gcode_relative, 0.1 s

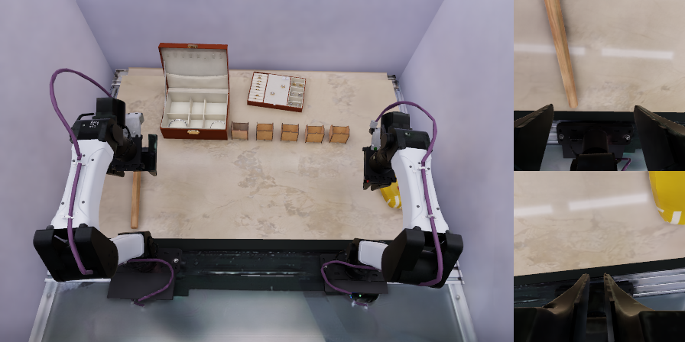R 201 -325 156, 22 -4 -97, -8 -100 3, 16. L 210 321 172, 31 0 -95, 7 -100 2, 85. Camera -193 -7 960, 47 0 -88, 3 -100 2

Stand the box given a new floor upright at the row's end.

T1 G91 G1 X0.3 Y0.1 Z0.0 A0.0 B0.1 C0.2 S15.9
T2 G91 G1 X-0.3 Y0.6 Z-0.4 A0.1 B0.0 C0.2 S86.5
